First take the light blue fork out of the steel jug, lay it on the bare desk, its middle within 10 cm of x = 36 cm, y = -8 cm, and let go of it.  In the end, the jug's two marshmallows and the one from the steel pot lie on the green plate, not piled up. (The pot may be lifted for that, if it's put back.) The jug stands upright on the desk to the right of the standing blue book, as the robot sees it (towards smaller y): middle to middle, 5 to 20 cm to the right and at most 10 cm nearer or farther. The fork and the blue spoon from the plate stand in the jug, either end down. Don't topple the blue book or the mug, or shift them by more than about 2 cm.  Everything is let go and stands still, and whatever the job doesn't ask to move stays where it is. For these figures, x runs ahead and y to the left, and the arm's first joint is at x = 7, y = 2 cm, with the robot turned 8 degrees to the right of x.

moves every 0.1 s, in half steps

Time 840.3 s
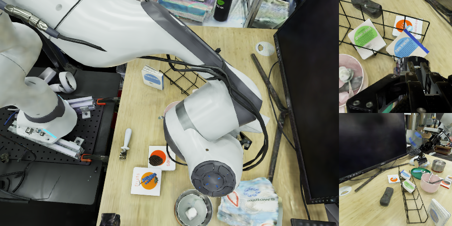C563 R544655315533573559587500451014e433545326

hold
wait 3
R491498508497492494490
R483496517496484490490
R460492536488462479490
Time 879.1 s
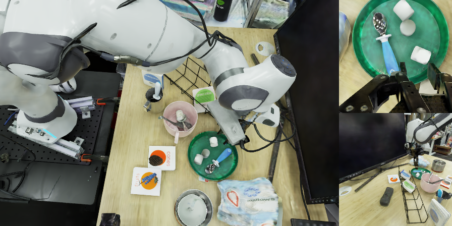C563 R546682315479597485454503589037e452563321

R568522467485448537500
R558522468487460530500
R548520470490470524500
R536518474493482515500
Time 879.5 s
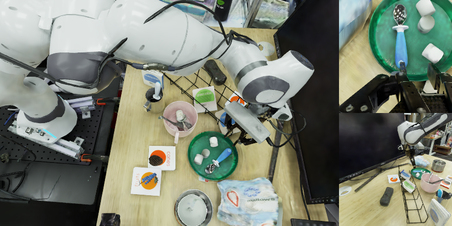C563 R552683314471592475436500577037e460574324

R524514476494490511500
R517512478496496507500
R513510479494498506500
R509510480494498506500
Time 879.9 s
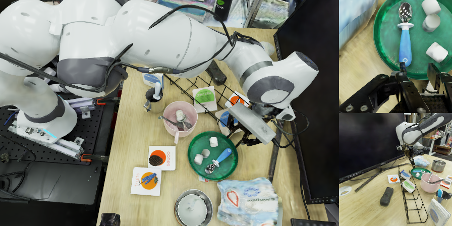C563 R554683313469592474434499575037e462578325

R507510482493498504500
R509510486
R510506490
R509500494
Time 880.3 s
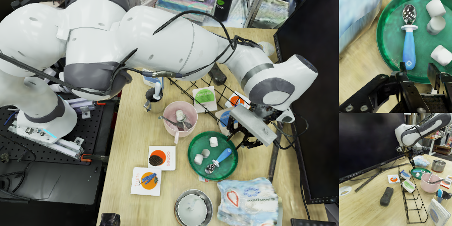C563 R554685311468590472433500575037e464580325

R506496497
R503494500
R500496500
hold
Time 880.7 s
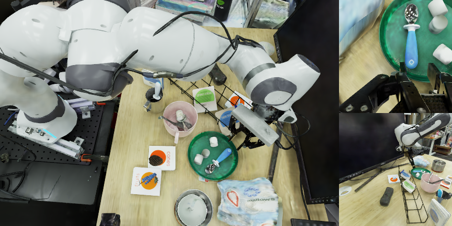C563 R555685311468590472434500575037e464581325

R496500501
R496500501
R496500501
R496500501
R496500501
R496500501
R497500500
R497498500
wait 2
R489516491
R482532484
R478546477501498499500
R479548476
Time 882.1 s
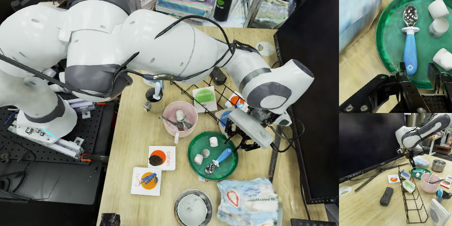C563 R552689309467590471433499574037e464581324

R483544477
R488536481
R493528487
R497522491
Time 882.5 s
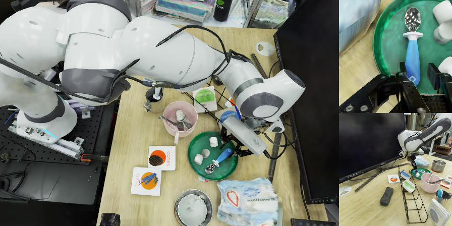C563 R549695306467590471433499574037e463581323

R500516494
R502516493
R502516493
R502520493
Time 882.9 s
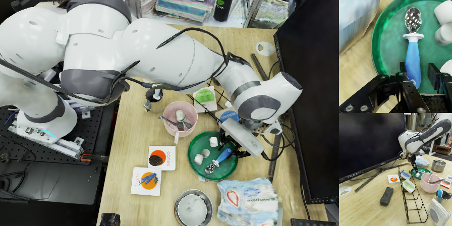C563 R548697306467590471432499574037e463581322

R502520493
R503516494
R506512497
R509508497
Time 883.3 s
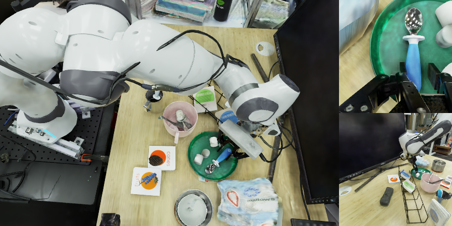C563 R548698305467590471432498573037e463581322

R510506499
R510506499
R510506499
R507506499
R503506500
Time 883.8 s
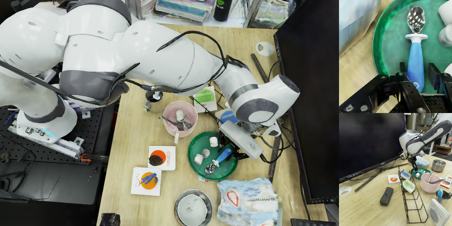C563 R549698305468590471432499573037e463581321

R501504501501502499464
R500504503500502500464
R501502504500500500468
R500504506500500500477
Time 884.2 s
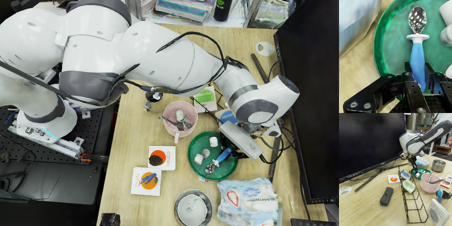C563 R549698305469591471433500574023e463581321

R499502504500500500478
R500502503500500500478
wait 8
R499492501
R499480501
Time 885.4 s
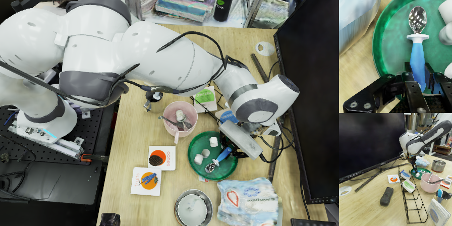C563 R549698305469591471432500574023e463581321

R500444500
R499410499
R494360497500500500490
R486324500
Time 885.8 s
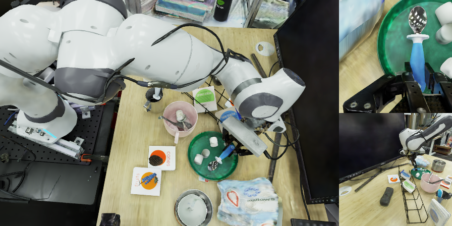C563 R551689305470591471433502574023e461577321

R463314516510496496490
R439322535518494493490
R400346558530488485490
R373368573537486478490
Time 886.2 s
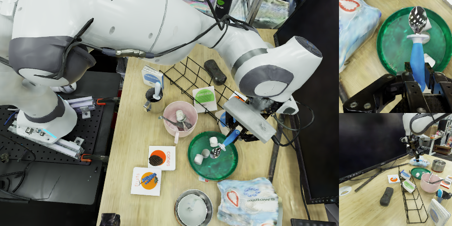C563 R547666312477595480432499573023e449560322

R350386584543484469490
R333396587541482465490
R322412587542482462490
R318426585539484460490
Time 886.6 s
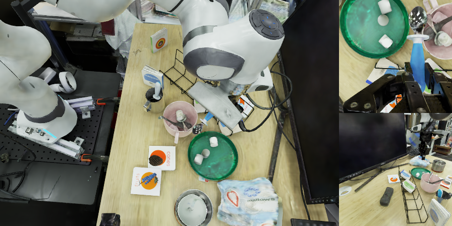C563 R530653329494600507426491567023e424540329

R319448584539484457490
R325464581537486452490
R332480583537486447490
R340490586539486445490
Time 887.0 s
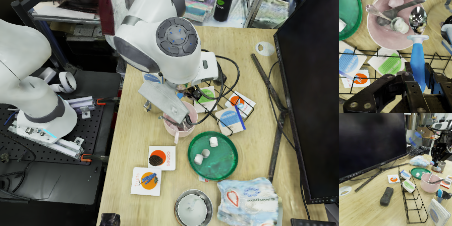C563 R506652345511594532420489560023e398533348

R359492584536486445490
R376488582533486448490
R410482565527488457490
R438476552520490464490
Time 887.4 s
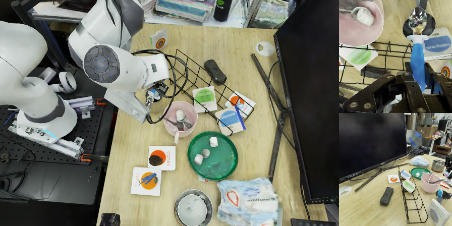C563 R486656356524584548416493555023e378534355

R473468535515492472490
R495462527509494477490
R508460520507494482490
R514460520507496485490
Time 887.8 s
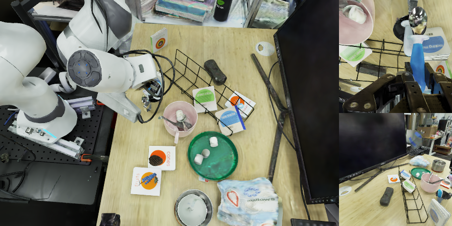C563 R482656357528582549416496554023e371536356

R515462519507496485490
R515464519507496485490
R511468517507496487490
R506478511504496493490
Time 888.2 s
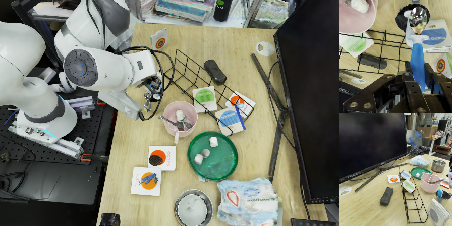C563 R484652359532579552415499553023e369536356

R503488506
hold
hold
R499506499
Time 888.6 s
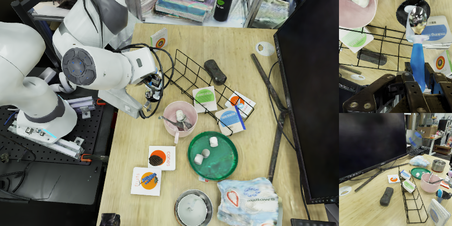C563 R484651359532579553414500552023e368536356

R499506499
R500504500
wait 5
R508502506504504496490
R514500514510508493490
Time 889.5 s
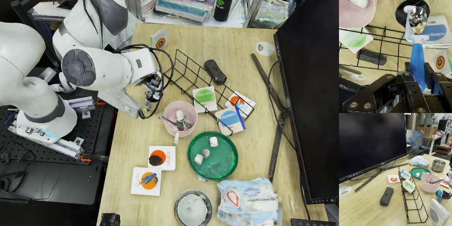C563 R484651360533577554415500553023e368536356

R521502524516514487490
R526508530521518485490
R518528516516516487490
R507546502509512492490
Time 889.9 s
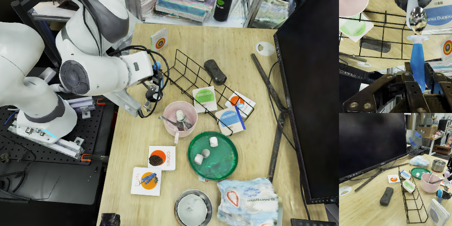C563 R487651365542568559419499559023e371535353

R496570484501508496490
R489584474
R492566477
R493566476
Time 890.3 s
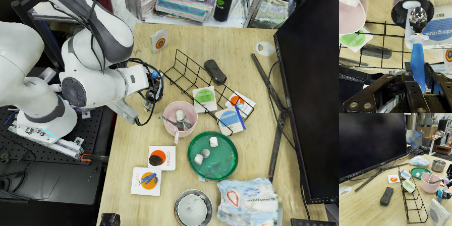C563 R485661364544567560420500560023e380533350

R498560475
R499558473
R502546476
R505540476
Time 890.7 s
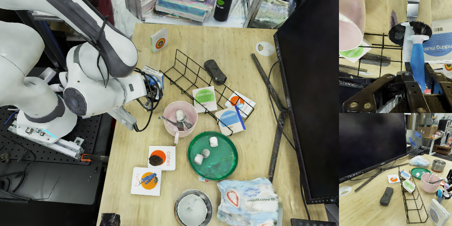C563 R483668362544567560420499560023e388532347

R507534476
R509532477
R507530479
R507528479
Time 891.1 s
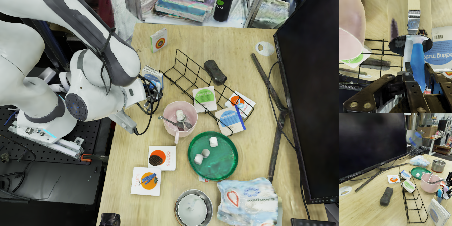C563 R482672361544567560420499560023e393532345

R509522480
R509520480
R507520479
R506518480
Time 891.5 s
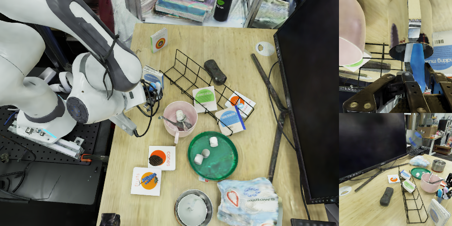C563 R482675360544567560420499560023e397532344

R507516482
R507510485
R509506486
R510504485
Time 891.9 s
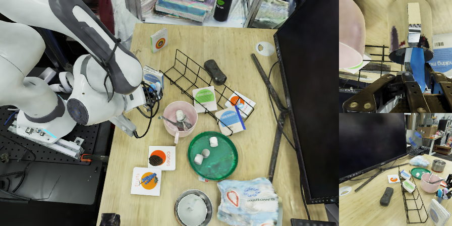C563 R482676360544567560420499560023e398532343

R510504485
R507504487
R504504493499500501519
R500504497499500501519
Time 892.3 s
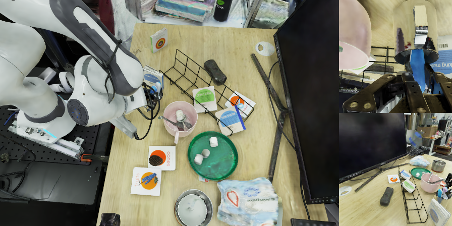C563 R483676358545568558421500561027e399532343

R500502500499500501519
R499502501499498501509
hold
hold
